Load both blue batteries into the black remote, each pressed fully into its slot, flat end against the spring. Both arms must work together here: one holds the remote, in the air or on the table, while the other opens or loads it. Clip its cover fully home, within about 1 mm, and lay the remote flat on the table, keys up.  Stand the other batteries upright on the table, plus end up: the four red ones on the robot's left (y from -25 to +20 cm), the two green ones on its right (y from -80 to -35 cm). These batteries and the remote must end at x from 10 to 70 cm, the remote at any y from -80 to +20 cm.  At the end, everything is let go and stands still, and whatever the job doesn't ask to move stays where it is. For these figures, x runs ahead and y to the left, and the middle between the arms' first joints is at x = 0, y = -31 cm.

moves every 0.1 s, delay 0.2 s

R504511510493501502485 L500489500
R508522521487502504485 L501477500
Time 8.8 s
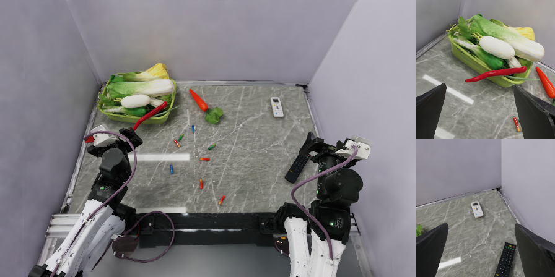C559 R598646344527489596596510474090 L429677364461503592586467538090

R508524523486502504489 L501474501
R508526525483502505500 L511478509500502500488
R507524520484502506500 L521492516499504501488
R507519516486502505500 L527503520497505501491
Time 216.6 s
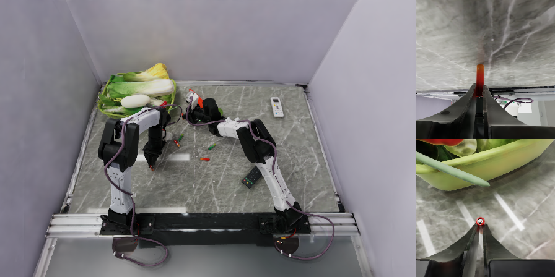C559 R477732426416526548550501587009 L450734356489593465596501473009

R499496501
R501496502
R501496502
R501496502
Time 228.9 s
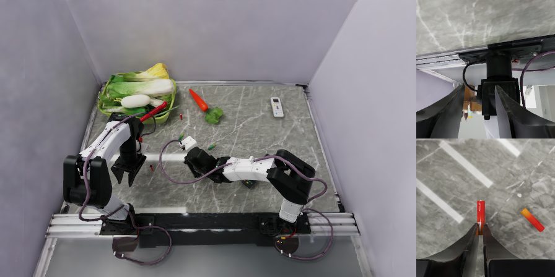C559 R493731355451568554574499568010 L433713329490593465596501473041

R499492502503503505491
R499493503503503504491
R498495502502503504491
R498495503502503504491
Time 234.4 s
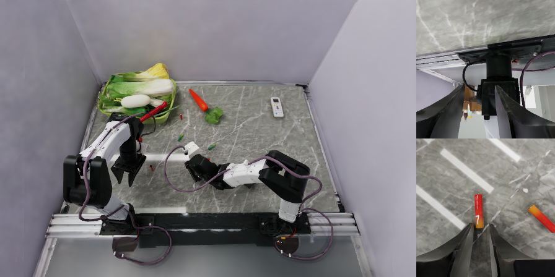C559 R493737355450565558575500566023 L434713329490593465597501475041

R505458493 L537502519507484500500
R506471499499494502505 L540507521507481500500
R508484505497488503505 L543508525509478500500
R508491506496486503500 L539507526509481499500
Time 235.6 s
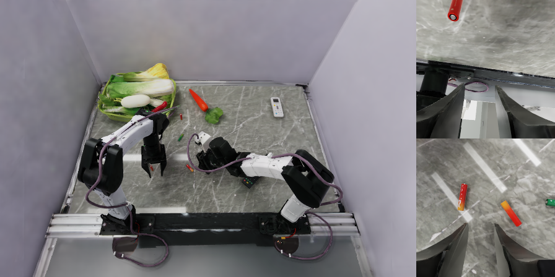C559 R504729360432562539557512581037 L462721342499596472597507523041

R500484503508478513500 L545506528507481495500
R501485504509478513500 L548507528506480495500
R501487503510477514500 L550506529505479495500
R501490502509479512500 L547505528505480495500
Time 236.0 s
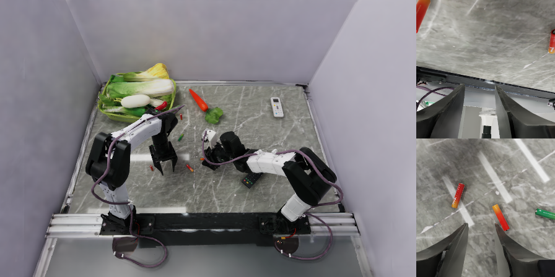C559 R506727363421553531544514589037 L471724347504597475591506540041

R503494503509479512500 L548506528504479494500
R502494501510479512500 L545506526504479494500
R502493500510480512500 L543504525504481495500
R503494500511481513500 L535508521504487495500
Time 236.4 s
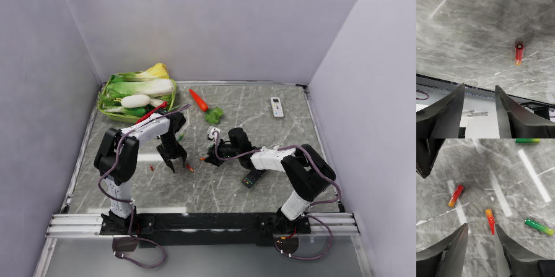C559 R508726366413543522530511595037 L481728353509597477582506556041

R502494499512482513500 L527510516504492495500
R502495499512483512500 L520511513504495495500
R501494497510486510500 L516507511504498496500
R500495496508489507500 L513504507503499497500
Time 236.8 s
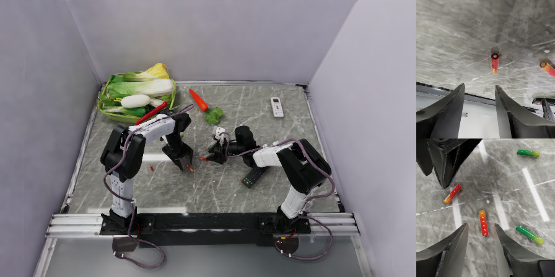C559 R510727368407533515518506598037 L487732356512597479576504565041

R499498495506492505500 L511502503502500497500
R500503495504493503500 L510500502502500497500
R501507495502495502500 L510500501502500497500
R502509496501495502500 L509500501
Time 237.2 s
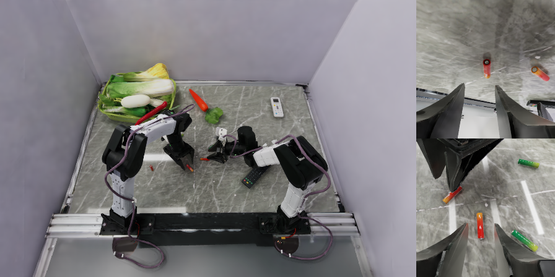C559 R509726369405528512513501599037 L488733358513597480575503566041

R502508496501496502500 L508500500
R502504497501496502500 L505499499
R502501496501496502500 L502499499
R501498496501496502500 L501499500
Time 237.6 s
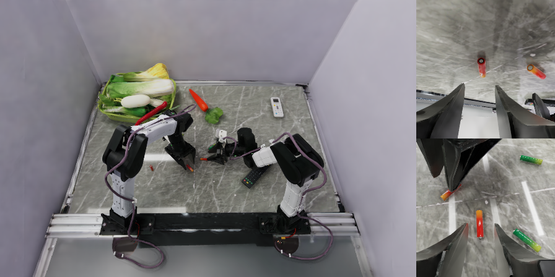C559 R509729369405528511512501599037 L490733358515597482575501566041

R501498496501496502500
R501499495501496501500
R502500495500496501500
R502501495500496501500
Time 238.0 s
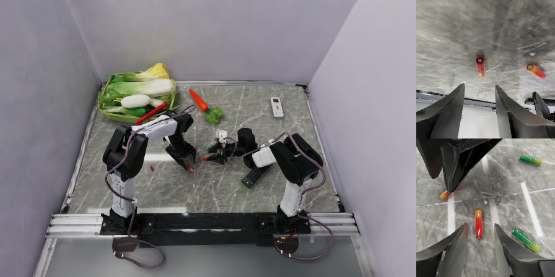C559 R509729369404527511511500599037 L490733358516597482575501566041

R501501496
R501501497
hold
hold
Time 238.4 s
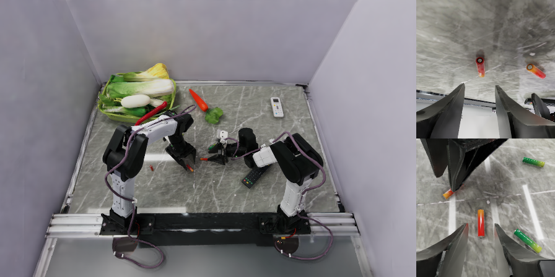C559 R510729368404526508508500600037 L490733358516597482575501566041

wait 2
R499507501500499499500 L498501504500498500500
R498513501500498499500 L496504507500496500500
R498513501 L496504507500496500500
R497510503 L496508506500497500500
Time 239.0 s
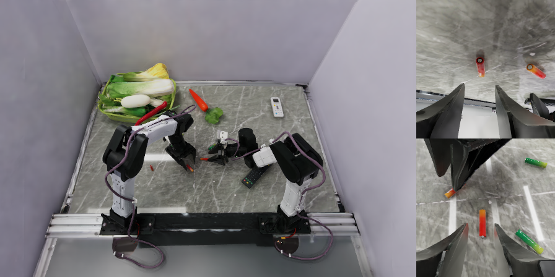C559 R510730367404526506507500600037 L490733358516597482575501566041

R496502505502498501500 L497512504
R495499506503498502500 L497515504
R495500506503498502500 L496518502
R495497507504499502500 L495516501
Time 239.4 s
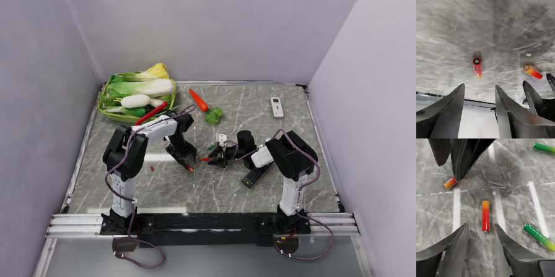C559 R510735366404528504506503600037 L491734359516597483574499567041

R495496508504499503500 L495516501498498501500
R495497509504500502500 L495516501
R495500508503500502500 L495517501
R496499508 L495516500498498501500
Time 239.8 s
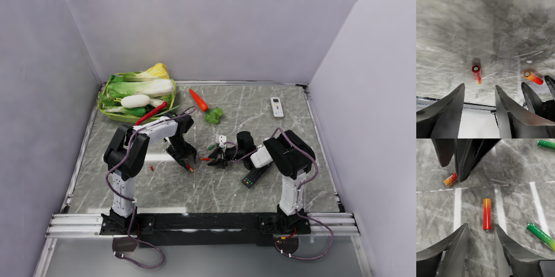C559 R510737366404528503504503600037 L491736359517597483574499567041

R497499507 L495513501498498501500
R497499507 L495509501
R497499507 L495508501
R498499507 L495508501498498501500
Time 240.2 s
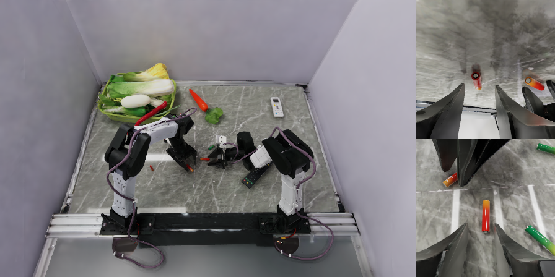C559 R510737366404526503503501600037 L491738359517597483574499567041

R498499507 L495508500498498501500
R498499506 L495507500498498501500
R499499505 L496505500
R499499503 L498502501
R500499502
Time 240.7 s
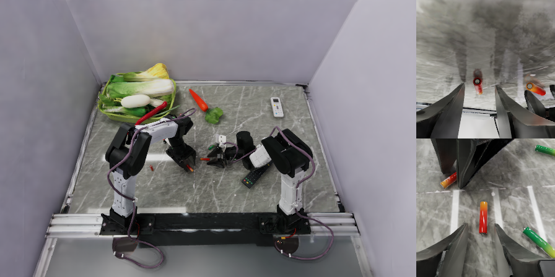C559 R509737367403526503503500600037 L490740359516597482574500568041

hold
hold
hold
hold
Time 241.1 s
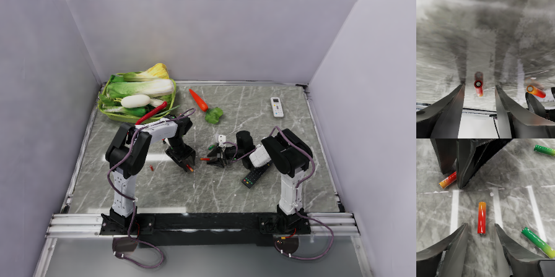C559 R509737368404526503504500600037 L490740359516597482573501568041

R500499501500500500463 L500500500500500500460
R500499501500500500463 L500500500500500500460
R500485500500500500476 L500486499500500500474
R500472499500500500492 L499472499500500500492
R498463496496500498492 L490461493505503499492
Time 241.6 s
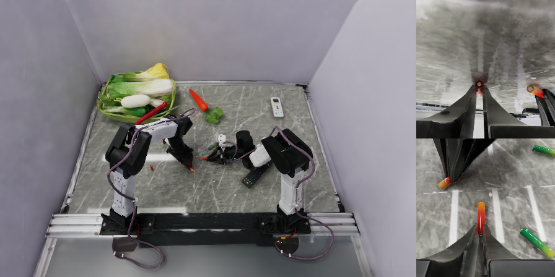C559 R509737368404526504504500600009 L490740359516597482573501568009

R495457495493500498492 L482451489510505498492
R493465494488501496491 L473450485516507497492
R493479489483501494492 L464458478518509499492
R493490485479502493492 L459470475518509501492
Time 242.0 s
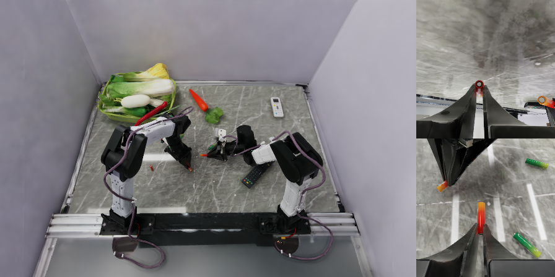C559 R508725370404527505506502600009 L487731356518597486574496567009

R494496483483501494492 L468483483514508503492
R493493484484502494492 L468485487515508503492
R492487485485502495492 L466485490518508504492
R490481487484503495492 L459484486520508505492
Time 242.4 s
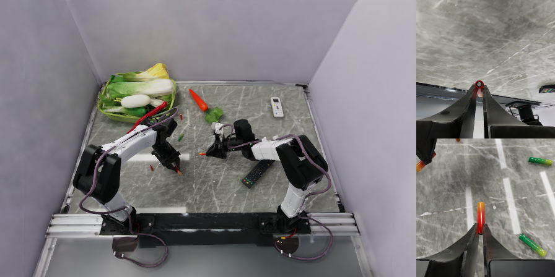C559 R508724367406535502510519598009 L477724349519598497577487563009

R491482489489502497492 L468485492517507504492
R490483487485503495492 L470486499520508505492
R488484483482505493492 L469491501521509506492
R486484482478506491492 L462495501525509509492
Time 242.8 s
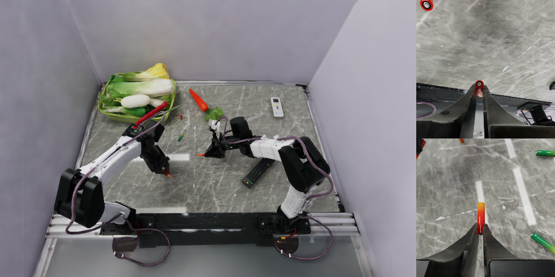C559 R506721366408540501515531594009 L468719345518598511579479557009

R486484482477506490492 L459491507530509510492
R488487482475508489492 L459489514532509512492
R490490482475509487492 L458491518531508514492
R489495480474509486492 L459493521530506517492
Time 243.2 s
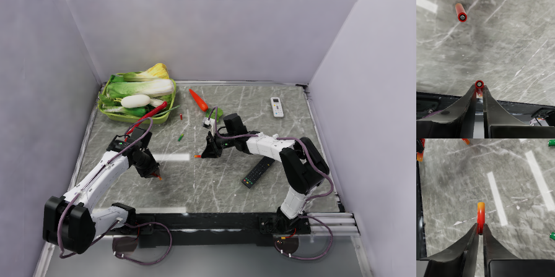C559 R502718363412547499523545586009 L458719342515595527583473549009

R489499479473510485492 L459493523529504519492
R489504479473510484492 L460492526530503519492
R490508479473511483492 L458490529530502519492
R490508478474512482492 L458489531530501521492
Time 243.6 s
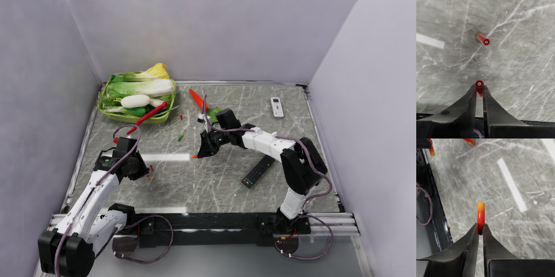C559 R498713360418557495538560570009 L446719344505586551588472539009

R489506479475512482492 L458488533530500522492
R489505479476513481492 L462486537530498523492
R489505480477513481492 L462485539530496523492
R490507479478514480492 L465482544529495524492
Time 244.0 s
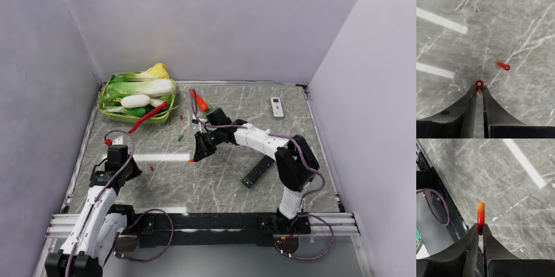C559 R495714356426567491553566554009 L437721348494575566591477535009

R490508478478514479492 L466479548528493523492
R490508478479514478491 L470478554527491522492
R490507479480515478491 L473478559526490521492
R491508478482515477491 L478477562525489520492
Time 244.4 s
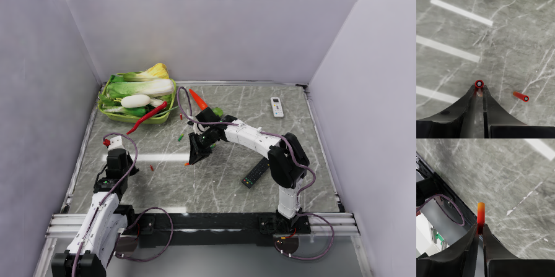C559 R490715352438577486571563531009 L428724358479559578593488534009

R492508478482516476491 L482472564527489518492
R492509478484516475491 L485467564529489517492
R493510478485517475491 L485464563531488516492
R494511477486517474491 L488470550528490513492
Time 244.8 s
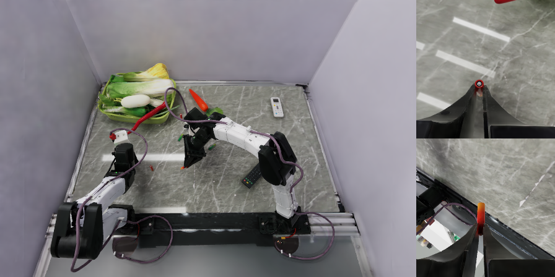C559 R486715349450585483584553514009 L423730369466552579592500540009

R495512476486517473491 L492474540525492509492
R494513476488517473491 L495475529522494506492
R495514476489517472491 L497481521518496504492
R498516476491517471491 L499485515514497503492
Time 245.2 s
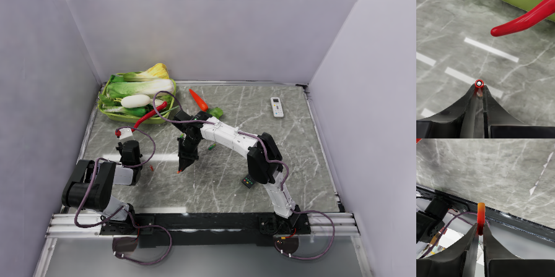C559 R481717345467592479594533494009 L420733380455536582588504546009

R499516477493517470491 L500490510511498502492
R503523480495513476491 L500492507509499502492
R507527482496509481491 L501495504507499502492
R511525485496505487491 L501495502505499502492
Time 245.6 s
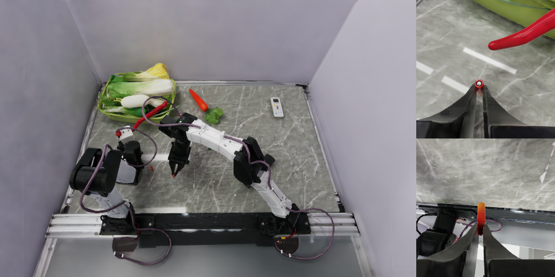C559 R476720342482596478597513479009 L420733384454530584588501548009

R510523490497503490491 L501495501504499502492
R508525491497501492491 L501495500502500503492
R506525492498501494491 L501495500502500503492
R505525492498500495491 L501495500502500503492
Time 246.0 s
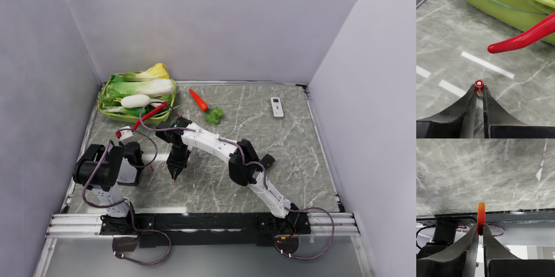C559 R478724340488597478597506475009 L420733384454527584588499548009

R504524492498500496491 L501495500
R502519493498500497491 L501495500
R501518493498500497491 L501495500
R502517493498500497491 L500495501
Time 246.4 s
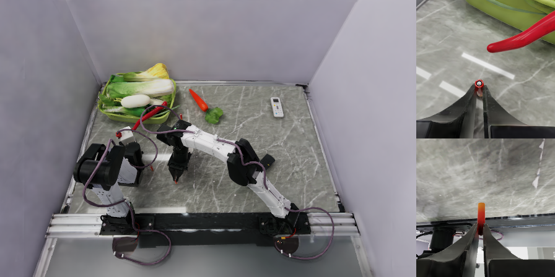C559 R479729340490597477597504474009 L420733384454526585588501548009

R502518493498499497491 L499495502
R504518492498499496491 L499496502
R504515492498499496491 L499496502
R504514492498499496491 L500497502
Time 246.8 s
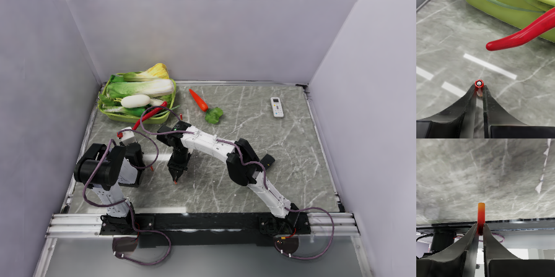C559 R478730340489597477597505474009 L420732384453526585588502548009

R505514492498499496491 L500498502
R505514491498499496491
R505514491498499496491
R504511492498500496491
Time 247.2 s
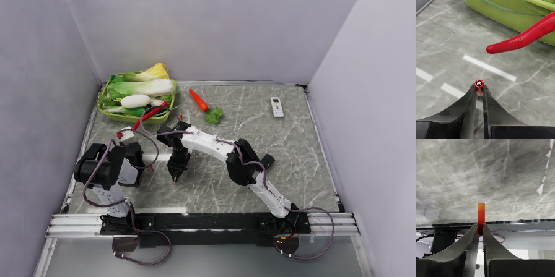C559 R478731340489597477597505474009 L420732384453524585588501548009

R501506494
R500503497
hold
hold
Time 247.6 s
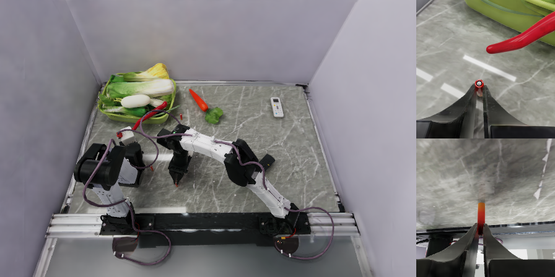C559 R479733338492597476597502475009 L420732384453524585588501548009

hold
R501499500500500500516 L500499501500500499516
R501499500500500500516 L500499501500500499516
R501500500500500500530 L500499501500500499530
R500499501500500500517 L500499501500500499518
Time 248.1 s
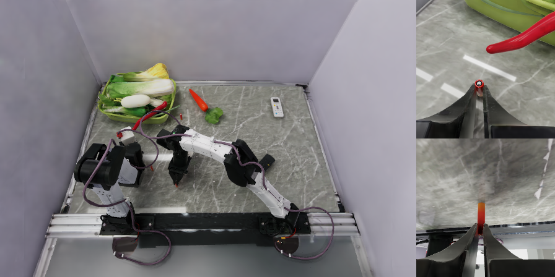C559 R479734338493597476597501475016 L420732384453525585588501548016

R500498501500500500511 L500499501500500499512
hold
L501498501
L501497502
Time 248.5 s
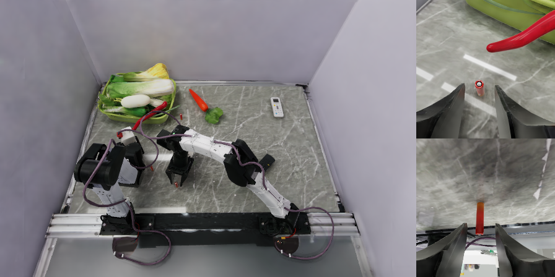C559 R479734338493597476597501475039 L420732384453526584588502548040

L501496502
R500486502 L502483498
R501473502 L505472494
R501462503 L506462489
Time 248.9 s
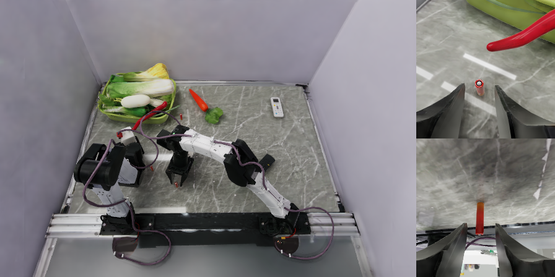C559 R479734338493597476597501475039 L420732384453526584587501548040

R503458502 L508464486
R520470504499504498500 L516483490493505501500
R537485507497508497500 L524499495488510502500
R550495510496511496500 L529510500486513503500
